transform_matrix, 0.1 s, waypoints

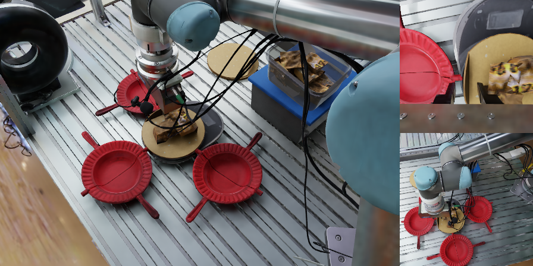R 621 99 68, 0 0 -100, -98 18 0, 31. Camera 141 399 729, 44 -39 -81, -65 -76 2
matrix: -0.176 -0.984 0.000 0.621 -0.984 0.176 -0.003 0.099 0.003 -0.001 -1.000 0.068; gripper: 0.031

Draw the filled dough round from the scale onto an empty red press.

matrix: -0.168 -0.986 -0.001 0.620 -0.986 0.168 0.000 0.099 0.000 0.001 -1.000 0.056; gripper: 0.027
